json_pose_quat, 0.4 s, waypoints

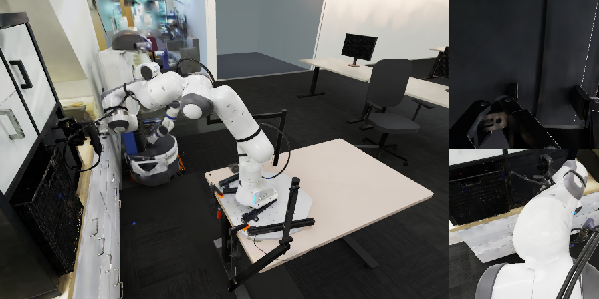R 802 -327 310, 100 -1 0, 0 2 100, 60. Camera 471 783 791, -33 -78 -53, -92 39 0
{"arm": {"position": [0.802, -0.327, 0.310], "rotation": [0.507, 0.497, 0.502, 0.494], "gripper": 0.060}}

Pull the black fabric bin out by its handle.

{"arm": {"position": [0.807, -0.328, 0.312], "rotation": [0.502, 0.503, 0.497, 0.498], "gripper": 0.001}}
